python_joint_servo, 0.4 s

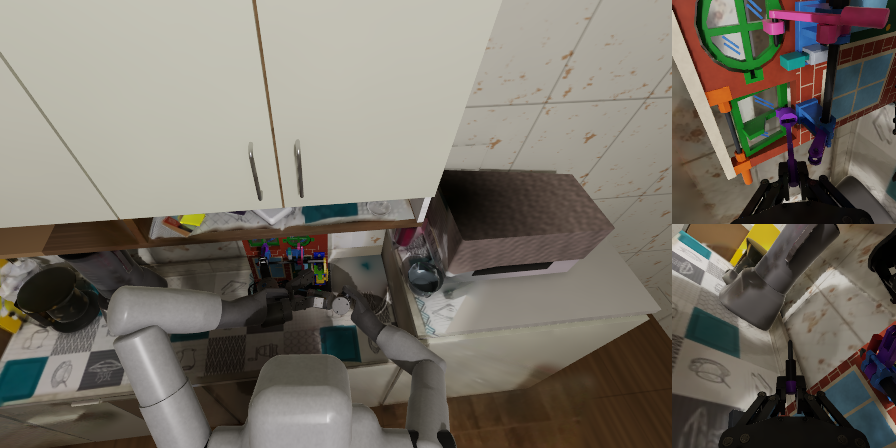R joints 49 16 -69 -64 12 -28 20, 486 172 192, 20 98 -3, 75 -13 65, 9. L joints -134 22 137 -119 -112 57 57, 520 176 318, 86 29 -42, -43 -3 -90, 9. Camera -78 -32 1231, 63 -2 -77, -1 -100 2
right.servo_j([0.857, 0.274, -1.212, -1.123, 0.207, -0.491, 0.341])
right.gripper.move(0.009)
left.servo_j([-2.346, 0.387, 2.397, -2.071, -1.951, 0.997, 1.001])
left.gripper.move(0.009)

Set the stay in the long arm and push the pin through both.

right.gripper.move(0.000)
left.servo_j([-2.339, 0.386, 2.399, -2.063, -1.940, 0.997, 0.992])
left.gripper.move(0.000)
